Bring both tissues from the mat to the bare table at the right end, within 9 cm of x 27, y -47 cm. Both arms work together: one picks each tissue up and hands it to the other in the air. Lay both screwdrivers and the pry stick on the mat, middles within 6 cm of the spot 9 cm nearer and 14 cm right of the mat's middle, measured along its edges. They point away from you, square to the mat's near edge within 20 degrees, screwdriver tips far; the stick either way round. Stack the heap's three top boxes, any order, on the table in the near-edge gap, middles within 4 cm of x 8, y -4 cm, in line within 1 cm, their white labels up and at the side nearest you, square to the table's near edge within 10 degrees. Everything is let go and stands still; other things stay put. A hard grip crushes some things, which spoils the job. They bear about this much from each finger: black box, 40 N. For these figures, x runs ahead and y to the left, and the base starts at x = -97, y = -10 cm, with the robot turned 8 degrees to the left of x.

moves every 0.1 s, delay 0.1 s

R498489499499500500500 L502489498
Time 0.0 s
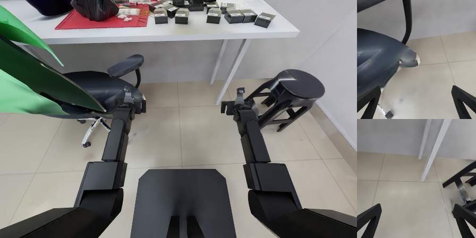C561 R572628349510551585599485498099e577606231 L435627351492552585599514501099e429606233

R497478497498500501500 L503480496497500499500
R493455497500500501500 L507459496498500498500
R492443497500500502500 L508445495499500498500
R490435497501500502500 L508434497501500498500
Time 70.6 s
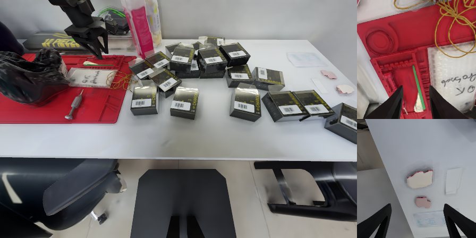C561 R640560319502599517401499514071e641509232 L424566354499600499481499402036e407487295

L494504519502489499500
L492503515501491501500
L494500513501494501500
L495501511501494502500e501512505
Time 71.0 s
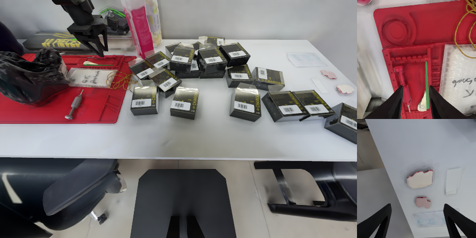C561 R640560320502599517401499514071e641509232 L424568358501600500491500400036e409490297

L494502511501494501500e499514505
L497503511501494498500
L490500512501493501500
L495499509501495501500
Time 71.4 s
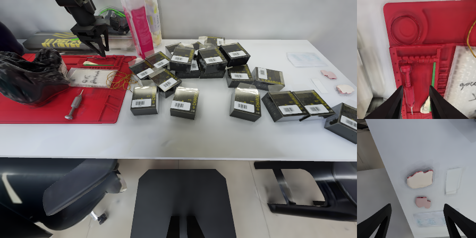C561 R640560320502599517401499514071e641509232 L423569361501600500497500400036e409494299

L498499506501497501500e499507502
L497499502e496506500
L500500503
L495498502
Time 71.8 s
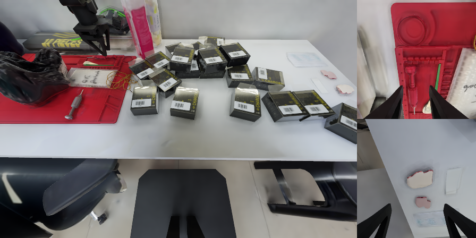C561 R640560320502599517401499514071e641509232 L424569363500600500498500400036e410495300

L493498502
L493498502
L495498501
L497499501
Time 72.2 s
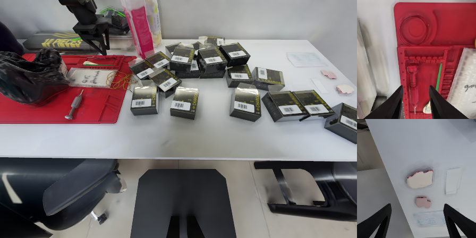C561 R640560320502599517401499514071e641509232 L423569363500600500500500400036e410495300

L497499500
hold
hold
hold
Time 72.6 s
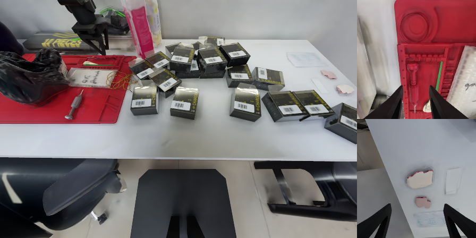C561 R640560320502599517401499514071e641509232 L422569363500600500500500400036e410495299

hold
hold
L501504501500499500485
L500508502500498500485
L500512501499499500492
